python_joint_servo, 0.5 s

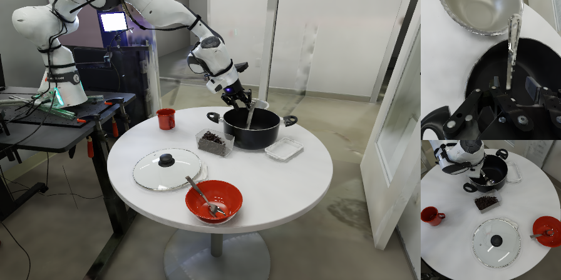R joints -9 56 16 -86 29 160 74, 784 88 133, 36 39 -85, 92 -26 28, 45. Camera 838 -971 549, -16 86 -48, 98 19 0
arm.servo_j([-0.160, 0.983, 0.282, -1.500, 0.506, 2.798, 1.286])
arm.gripper.move(0.045)

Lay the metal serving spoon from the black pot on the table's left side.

arm.servo_j([-0.154, 1.256, 0.337, -1.182, 0.505, 2.743, 1.250])
